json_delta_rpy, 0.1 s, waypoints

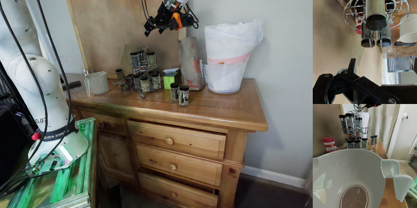R 480 221 324, -32 73 -61, -92 -40 0, 87. Camera 230 -576 364, 24 85 -46, 94 -32 -11

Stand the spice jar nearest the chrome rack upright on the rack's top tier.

{"arm": {"position": {"x": 3.9, "y": 2.0, "z": -3.3}, "rotation": {"roll": -0.8, "pitch": 0.1, "yaw": 0.2}}}
